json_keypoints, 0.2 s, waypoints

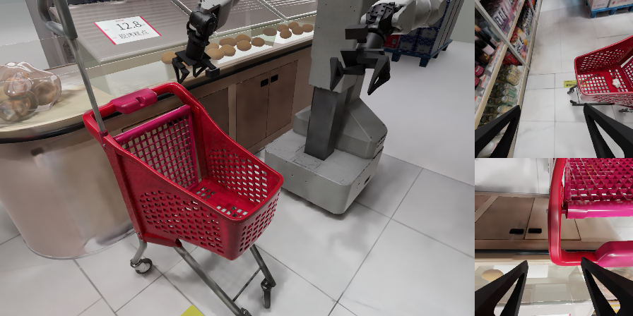R 658 -241 774, 3 -43 -90, 100 6 0, 74. L 597 304 856, 79 10 -61, 1 -99 -16, 89. Base. Camera 1291 550 1116, -62 -55 -56, -66 75 0
{"right": {"points": [654.7, -188.9, 882.6, 610.7, -243.5, 774.4, 704.9, -237.6, 774.2]}, "left": {"points": [502.7, 291.2, 928.5, 597.8, 249.7, 847.2, 597.0, 357.4, 864.5]}, "base": [0.0, 0.0, 0.000]}

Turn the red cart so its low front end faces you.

{"right": {"points": [658.2, -214.8, 848.2, 614.6, -268.0, 739.1, 708.9, -263.1, 739.9]}, "base": [-0.2, 0.0, 0.000]}
